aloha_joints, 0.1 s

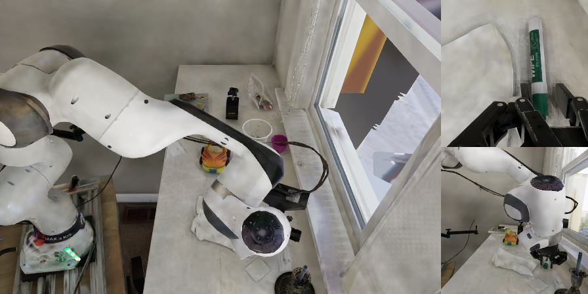R joints -34 15 -1 -114 45 126 70, 574 -251 16, 38 42 -82, 75 -66 1, 36. Camera 300 -603 742, 22 67 -71, 95 -32 0
[-0.585, 0.264, -0.011, -1.985, 0.777, 2.202, 1.217, 0.41]

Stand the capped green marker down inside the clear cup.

[-0.585, 0.264, -0.012, -1.983, 0.775, 2.192, 1.221, 0.36]
